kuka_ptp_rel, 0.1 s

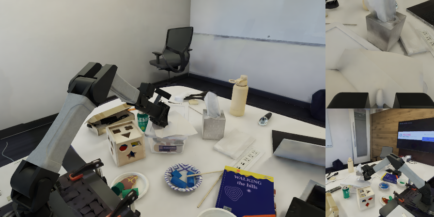R joints 18 145 103 -1 26 19, 589 127 137, 76 -22 -61, -24 -97 4, 7. Camera -23 -464 656, 64 63 -45, 70 -72 -2

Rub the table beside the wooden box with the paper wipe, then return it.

PTP_REL {A1 -0.17, A2 -1.34, A3 -2.57, A4 1.30, A5 -0.19, A6 -0.12}
GRIP(0.0)
